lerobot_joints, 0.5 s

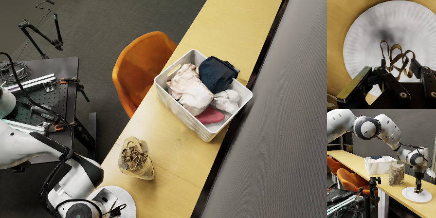R joints -50 58 7 -73 -6 130 -140, 520 -518 43, -1 3 -100, -99 -13 0, 53. Camera 743 -562 1059, 3 45 -89, 100 -7 0
{"j1.pos": -50.2, "j2.pos": 58.4, "j3.pos": 6.9, "j4.pos": -73.2, "j5.pos": -5.8, "j6.pos": 130.1, "j7.pos": -140.2, "grip.pos": 60}

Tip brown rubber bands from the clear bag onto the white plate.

{"j1.pos": -49.6, "j2.pos": 62.4, "j3.pos": 5.9, "j4.pos": -69.8, "j5.pos": -6.8, "j6.pos": 132.3, "j7.pos": -140.2, "grip.pos": 16}
